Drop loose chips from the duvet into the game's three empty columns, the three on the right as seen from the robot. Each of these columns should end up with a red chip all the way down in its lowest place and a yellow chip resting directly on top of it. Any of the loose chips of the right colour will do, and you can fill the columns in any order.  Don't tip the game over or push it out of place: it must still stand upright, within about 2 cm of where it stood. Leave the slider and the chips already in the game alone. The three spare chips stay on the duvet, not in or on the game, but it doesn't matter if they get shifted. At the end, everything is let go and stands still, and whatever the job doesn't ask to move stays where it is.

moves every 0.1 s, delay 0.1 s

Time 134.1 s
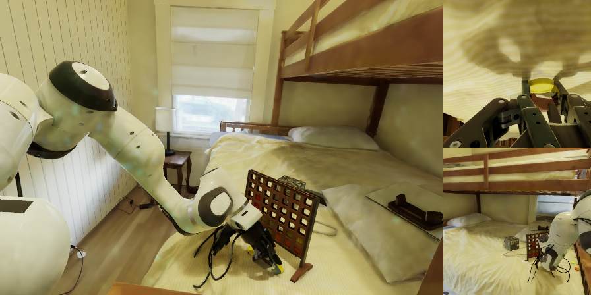C517 R549632374562575476535502594030e422519356

R493467501510511502490
R489462501515516504490
R485461500518519507490
R483463500519520509490
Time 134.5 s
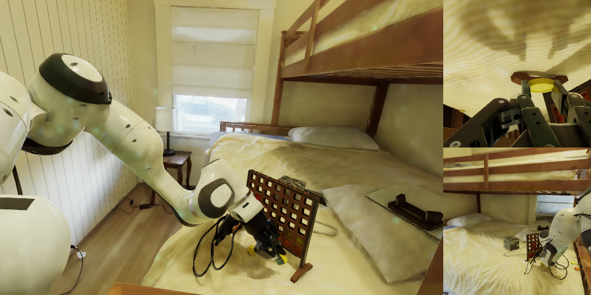C517 R551623376563574478542491590030e420515355

R483466500520521510490
R483468500520521510490
R483470500521521510490
R483472500521521509490
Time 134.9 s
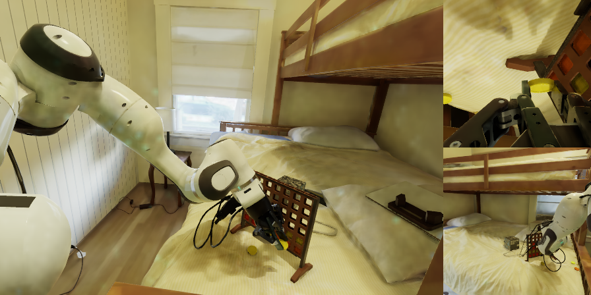C517 R550612377557580482558476578030e420505351

R483473500521521509490
R483473501521521510490
R484473501521520510490
R484473502521520510490
